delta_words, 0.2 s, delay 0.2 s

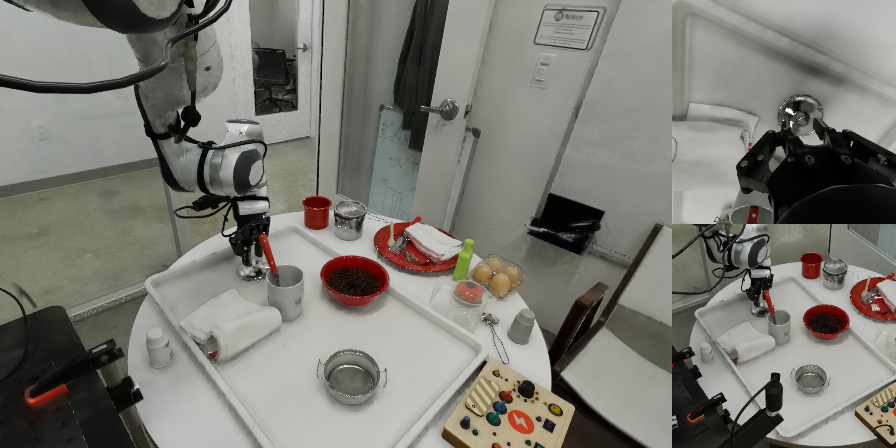R -179 539 750, 0 100 0, 42 0 91, 41. Camera 588, 3 50 87, 100 -5 0

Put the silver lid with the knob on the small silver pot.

R down 12 away 2 tipaway 0 open 1
